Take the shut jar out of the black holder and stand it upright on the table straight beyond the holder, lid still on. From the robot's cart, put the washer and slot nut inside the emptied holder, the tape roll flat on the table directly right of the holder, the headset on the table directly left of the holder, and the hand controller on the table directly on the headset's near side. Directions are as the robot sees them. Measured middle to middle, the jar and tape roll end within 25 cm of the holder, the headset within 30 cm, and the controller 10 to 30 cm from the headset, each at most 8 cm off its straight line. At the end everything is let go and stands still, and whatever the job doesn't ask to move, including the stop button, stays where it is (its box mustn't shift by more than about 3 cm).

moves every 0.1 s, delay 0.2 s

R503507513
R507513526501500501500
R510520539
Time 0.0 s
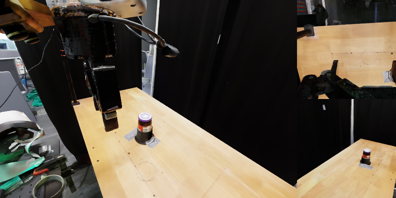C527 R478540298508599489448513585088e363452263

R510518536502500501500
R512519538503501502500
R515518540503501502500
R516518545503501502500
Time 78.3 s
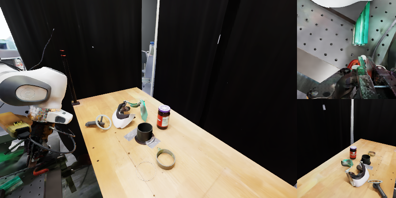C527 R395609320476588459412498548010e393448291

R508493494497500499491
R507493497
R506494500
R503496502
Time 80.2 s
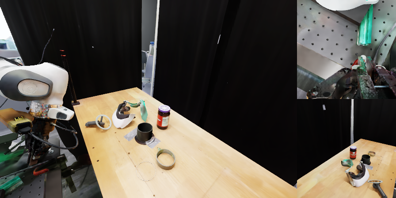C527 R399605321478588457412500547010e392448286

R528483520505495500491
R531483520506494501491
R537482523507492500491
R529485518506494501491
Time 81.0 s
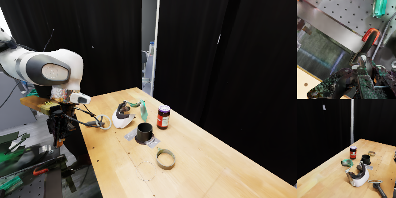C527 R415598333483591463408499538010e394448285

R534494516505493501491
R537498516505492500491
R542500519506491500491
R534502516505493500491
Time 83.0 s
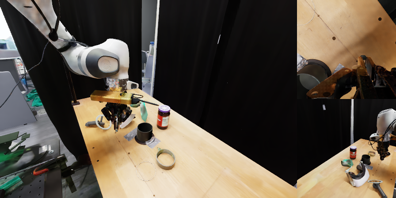C527 R468593355496598482400497507010e408453299

R537507523508493500491
R539507525509493499491
R544507527510492499491
R536507523508494499491
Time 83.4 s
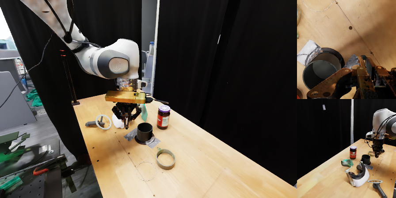C527 R478593359498599487400498500010e412455302

R535515522508494499491
R535523524508493499491
R535528525509493500491
R528525522507494500491
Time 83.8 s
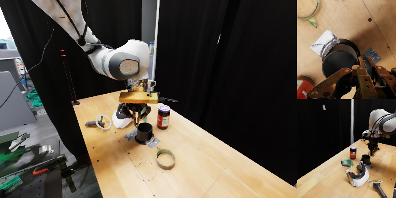C527 R489594363499600492400499494010e417459306

R519528517506496500491
R511528515505497499491
R506527513505498499491
R504525512505498500491
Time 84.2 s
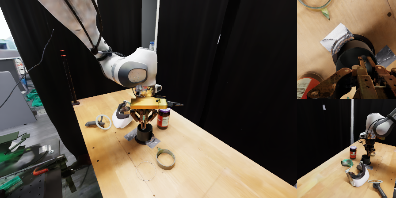C527 R496601366499600495401499490010e423464310

R504521510505499500491
R504517510505499500491
R504515509505499499491
R504514509505499499491
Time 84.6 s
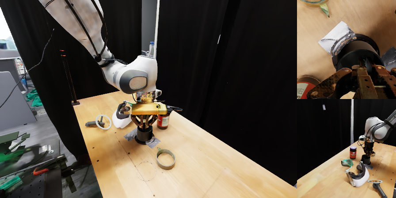C527 R496608367499600495401499489010e426467313

R503514509505499499491
R503514509505499499491
R503511509505499500491
R503508508504499500514
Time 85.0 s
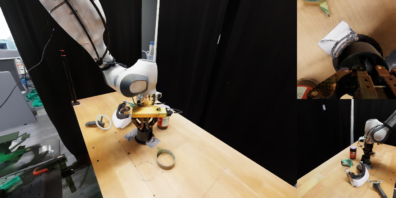C527 R497610367500600496401499489010e427468314

R503505508504499500511
R503504508504499499511
R502503508504499499500
R501504507504499499500
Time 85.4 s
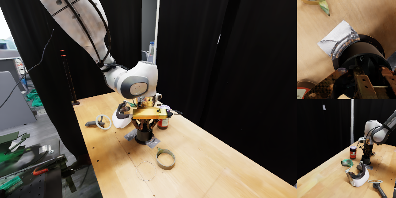C527 R497612368499600496401499489020e428469315

R501504506504499500500
R500503503
R500502501
hold
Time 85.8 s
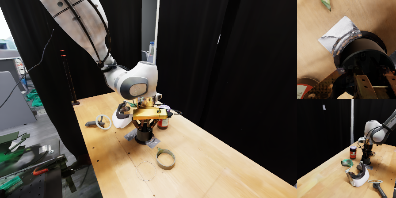C527 R497613370500600499401500488021e428470315

hold
hold
hold
hold
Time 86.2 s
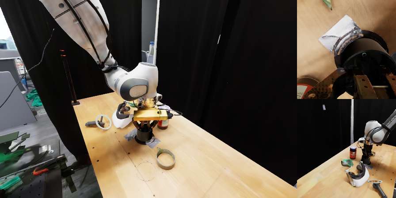C527 R498613370500600500401500488021e429470315

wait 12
R500482499
R500465499
R486454498499495500500
R471448494498489500500
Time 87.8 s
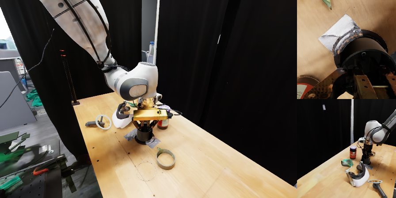C527 R498611370501600501401501488021e427468314

R456464491497483501500
R447481489497480500500
R451495487496481501500
R452504487496481500505
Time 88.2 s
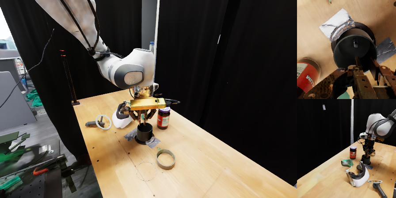C527 R492600371501600502402501479021e422462309

R456507489498480499505
R462506492499481498500
R461506493499480498500
R459504493499480497500
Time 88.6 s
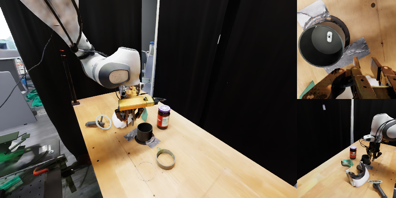C527 R477601369499600500408499462026e416458306

R463503494499481497500
R461503494499481497500
R459503494499480498500
R464503495499481498500
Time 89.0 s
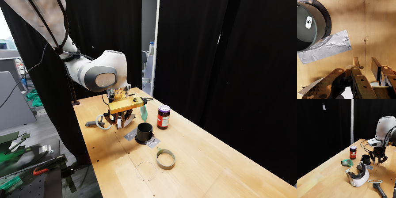C527 R465603367499600500416499446026e412456304

R462503495499481498505
R460503496500480497505
R464503497500481498500
R461503496500480498500
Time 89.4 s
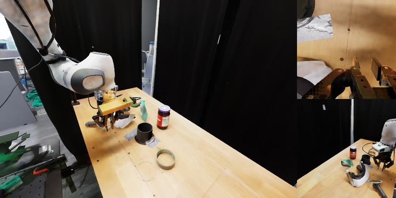C527 R452605366500600499427499432029e409454303

R460503496500479498500
R465502497500481498500
R462503498500481498507
R461503498500480498507
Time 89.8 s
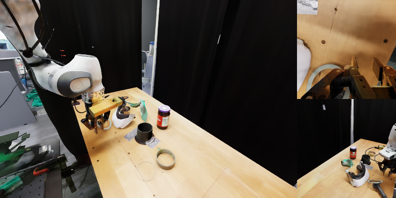C527 R440608365500600499441499420031e405453302

R465503499500481498505
R462503499500481498500
R460504499500480498500
R464503500501481498500
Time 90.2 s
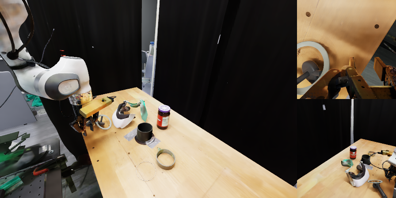C527 R428610363501600498456499410038e402453302

R462504498501482498500
R461504496502484498500
R459505494502484498500
R457507490504489498500
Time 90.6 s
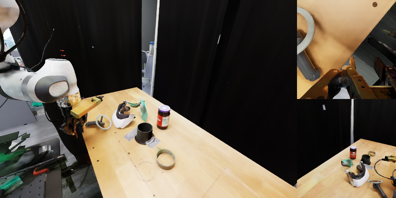C527 R414612362502600499475499403037e400452303

R457508487505492498500
R460508485505496499500
R470507488504498499500
R479509489
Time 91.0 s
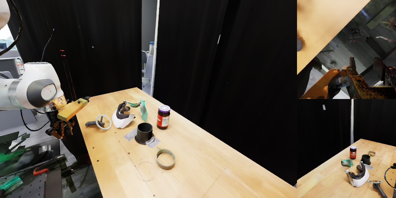C527 R403615358503600502485502401037e398452303

R486510491
R490512492500501500500
R492513493
R494512496
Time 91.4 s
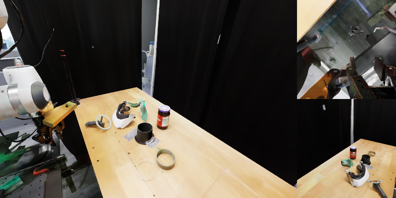C527 R395616352504600505487505401037e398453304

R497511498499501499500
R499510501
R500510503
R500510503499500499500
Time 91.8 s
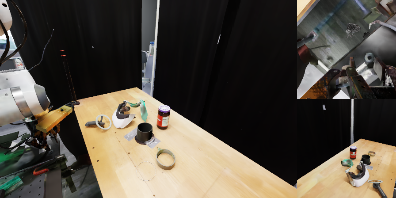C527 R391618348503600503486504401037e397454307

R501510504e503508517
R503508506
R505507508
R506505509
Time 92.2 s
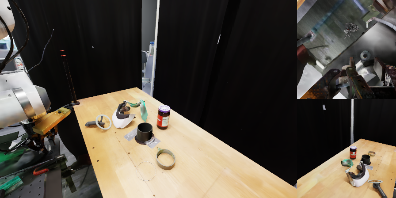C527 R390620346503600503485503401037e397454309

R507505509
R506504508
R506504507
R505504505
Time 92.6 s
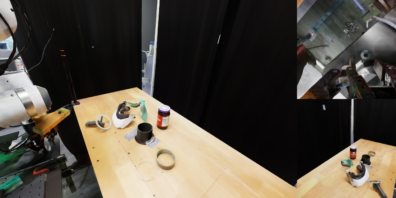C527 R390620347503600503485503401037e398455310

R503503502
R501502500
hold
hold
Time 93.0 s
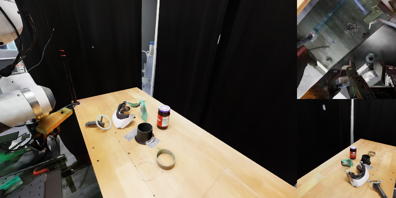C527 R391621349503600503486503401037e398456312

R500498499
R500498499
R501498499
R501498499
R501498499
R501498499
R501498499
R501499497
R500501495499500500500
R500502494
R500503493498500500500
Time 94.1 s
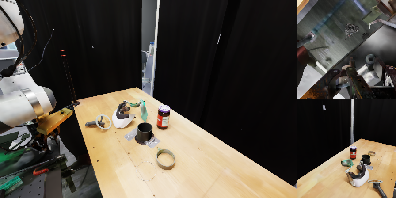C527 R391622348504600502486503401037e398456313

R500504493
R500504493
R500504494
R500505494
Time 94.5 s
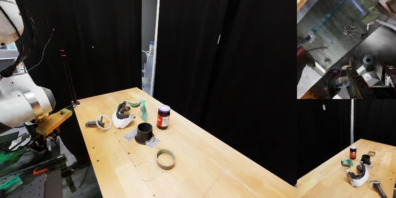C527 R391622347504600501486502401037e398456313

R500505494498500500500
R500505495
R500505496
R499505496
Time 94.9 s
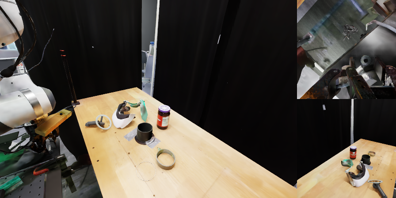C527 R391622346504600501486502401037e398456313

R499505496
R499505496
R499504497
R499503499
hold
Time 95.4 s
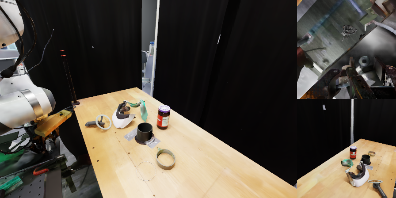C527 R391623345504600500486501401037e398457313

hold
hold
hold
hold
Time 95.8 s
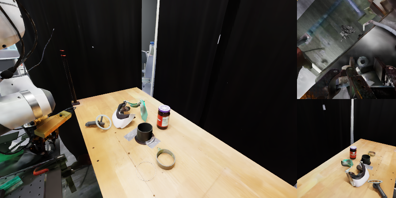C527 R391624345504600499486500401037e398457314

hold
hold
hold
hold
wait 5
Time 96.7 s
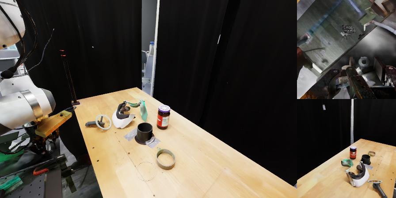C527 R391623345504600499486500401037e398457314

R500500499500500500463
R500500499500500500463
R500500499500500500466
R500500499500500500476
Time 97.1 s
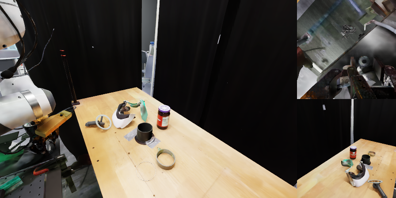C527 R391623345504600500486500401029e398457314

R500500499500500500481
R500500499500500500481
R500500499500500500481
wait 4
R501487515505500500490
R501474532510500500490
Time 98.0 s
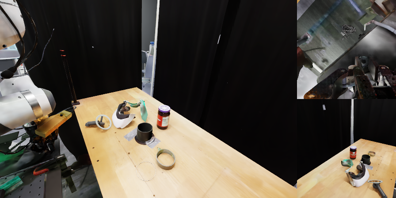C527 R391623345504600500486500401019e398457314

R502475531509500500490
R504479523507501499490
R503486511504501499490
R501492504
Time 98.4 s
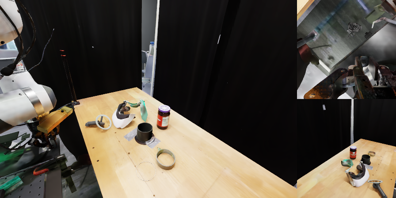C527 R391619352503600507486507401019e398456311

R501495500
R501496499
R501496499
R501496500
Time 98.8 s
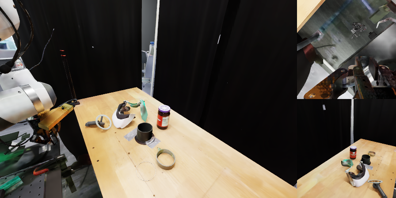C527 R391618353503600508486508401019e397455309

R501497500
R502499499
R503500499
R503501499
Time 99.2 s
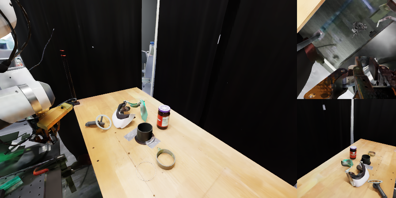C527 R391617354503600509485509402019e397454308

R503501499
R502501500
hold
hold
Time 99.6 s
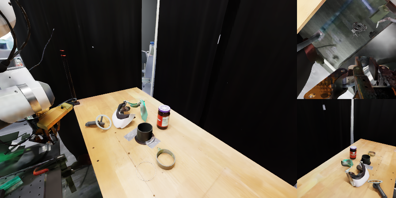C527 R391617353503600508485509401019e397454307

hold
hold
R513496508500503500490
R526491514500506500490
R536486517499508500490
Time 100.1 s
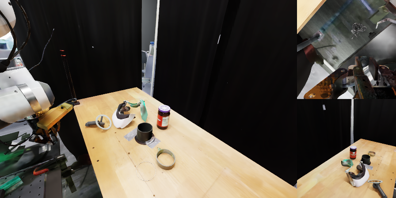C527 R392617353504600508485508401019e398454307

R528488510500505500490
R530486506500506501490
R533484505500507501490
R540482507499508501490
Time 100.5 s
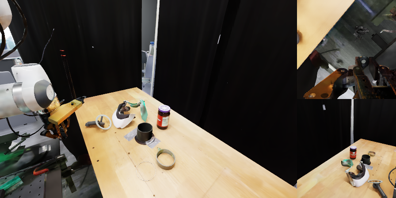C527 R400614359504600507478508403019e398452304

R531485506500506500490
R532484504500506500490
R534484504500506500490
R541482504499508501490
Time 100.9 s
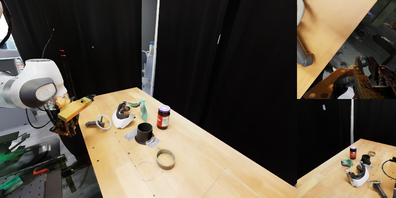C527 R411610359504600506470507405019e397451298

R532485506500506500490
R535485505500506500490
R538485502500507500490
R544483500500508501490
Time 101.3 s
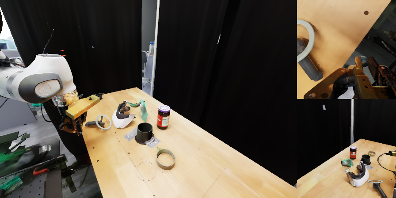C527 R421606359503600505463506407019e396449294

R536486501500507501490
R538486502500507501490
R540486503499508501490
R546485504499509501490
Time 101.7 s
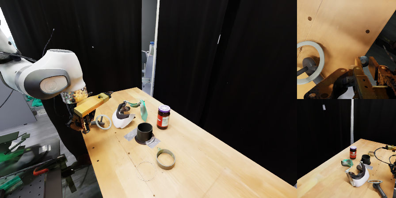C527 R432602358503600505456506410019e396449291

R537489505499507500490
R539490506500507500490
R541492507499508501490
R548493508499509501490
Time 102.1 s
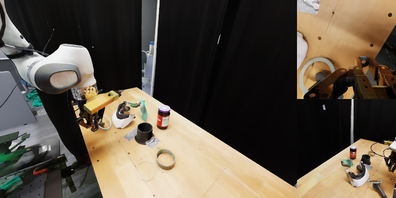C527 R442598358503600504450505414019e397449289

R540496508499507501490
R543500511499507501490
R545503513498508501490
R551504516498510502490
